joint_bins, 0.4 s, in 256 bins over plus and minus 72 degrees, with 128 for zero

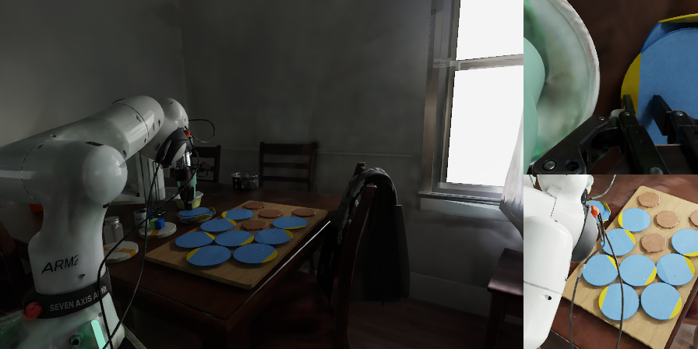R joints 28 71 38 -47 -41 99 -110, 552 506 34, -5 -18 -98, -21 -96 18, 25. Camera -123 -622 437, 69 69 -21, 70 -71 -4

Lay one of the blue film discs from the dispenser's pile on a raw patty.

112 113 131 103 134 144 160 84
